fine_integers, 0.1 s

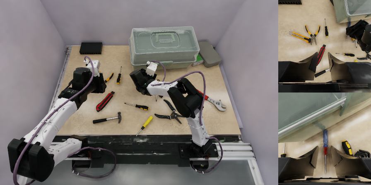R 449 -44 37, 84 -27 -46, -38 -91 -15, 45. L 316 217 163, 75 -21 -62, -15 -98 15, 39. Camera -109 12 864, 48 0 -88, 0 -100 0
44910,-4377,3708,25492,-6238,15874,4468,31623,21650,16288,26615,-1027,12460,3946

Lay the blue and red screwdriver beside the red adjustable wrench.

45509,-4536,2455,25771,-6083,16004,4267,31622,21650,16287,26604,-1019,12475,4034
